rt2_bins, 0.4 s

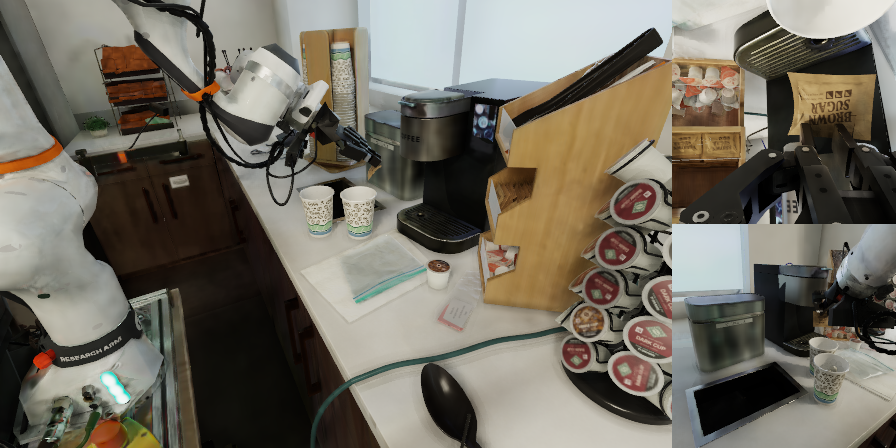R 592 94 202, 69 -37 -62, 51 86 4, 20. Camera 201 -567 468, 34 80 -49, 90 -43 -7

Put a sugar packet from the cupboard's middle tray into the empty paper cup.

0 119 139 120 133 136 129 255
